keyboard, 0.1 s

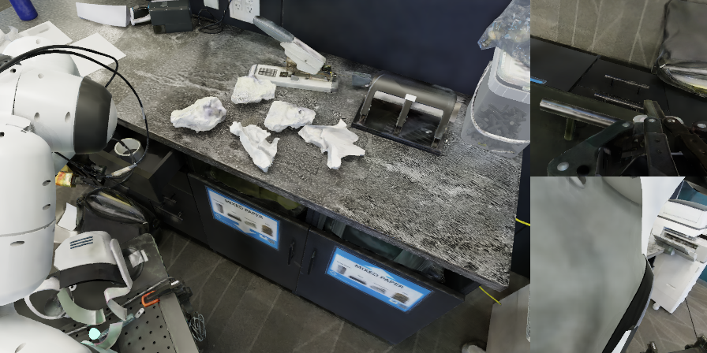R -517 861 617, 17 98 9, -96 15 24, 0. Camera 758, 0 81 59, 100 0 0

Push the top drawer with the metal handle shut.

> d4 w8 i1 x1
